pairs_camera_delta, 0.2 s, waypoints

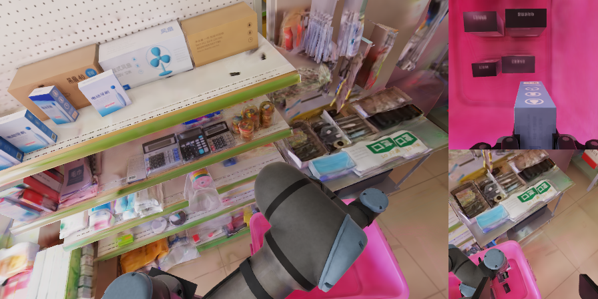R 484 12 309, 30 13 95, 94 14 -31, 88. L 516 340 936, 15 59 79, -10 -79 61, 29. Camera 468, -16 -59 -79

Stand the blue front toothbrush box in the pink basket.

R: grip=+1 | L: position x=+39 y=+67 z=+79 rotation rx=+0.1 ry=+0.1 rz=+0.0 grip=-29
